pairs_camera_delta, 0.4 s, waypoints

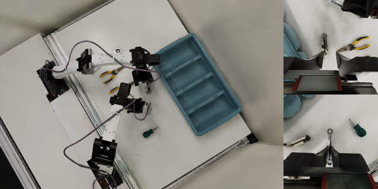R -8 76 1273, 69 22 69, -17 98 -14, 11. L 4 -76 1288, 10 67 73, -98 21 -6, 48. Camera 1340, 0 -12 -99

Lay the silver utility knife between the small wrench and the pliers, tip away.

R: position x=+1 y=-1 z=+3 rotation rx=+0.0 ry=+0.2 rz=+0.0 grip=-11 | L: position x=+1 y=-2 z=-3 rotation rx=+0.3 ry=+0.5 rz=-0.2 grip=+1
